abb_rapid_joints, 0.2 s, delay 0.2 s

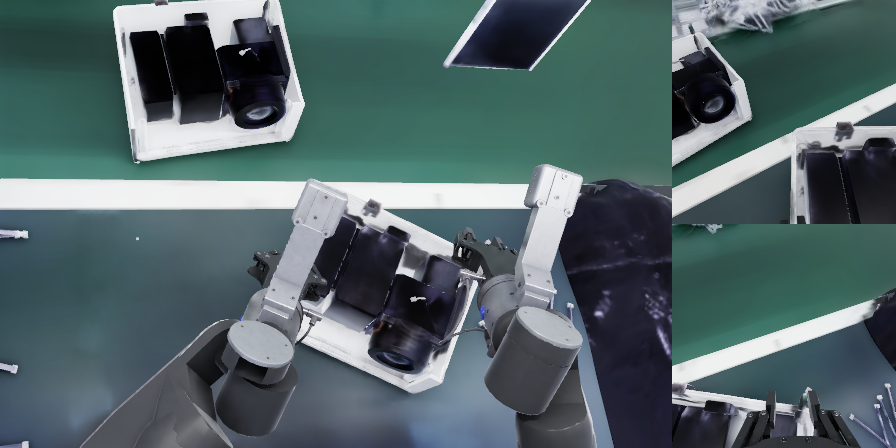R joints -10 -2 -20 -131 44 58 -76, 394 -184 173, 67 -26 -69, -36 -93 0, 30. L joints -6 30 43 -121 -53 48 40, 402 39 110, 66 -31 -68, -42 -91 1, 8. Camera 130 199 877, 37 -25 -90, -10 -97 23
T_ROB_R: MoveAbsJ [-10.4,-2.5,-20.0,-130.8,43.8,58.3,-75.8], vmax, fine, tool0;
T_ROB_R: g_MoveTo 29.5;
T_ROB_L: MoveAbsJ [-5.5,30.0,43.5,-120.5,-52.7,47.7,39.7], vmax, fine, tool0;
T_ROB_L: g_MoveTo 7.8;

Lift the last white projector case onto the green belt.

T_ROB_R: MoveAbsJ [-21.9,0.0,-27.4,-130.8,32.9,43.6,-73.9], vmax, fine, tool0;
T_ROB_R: g_MoveTo 30.3;
T_ROB_L: MoveAbsJ [-6.8,32.5,43.7,-120.5,-52.7,47.6,35.6], vmax, fine, tool0;
T_ROB_L: g_MoveTo 0.0;
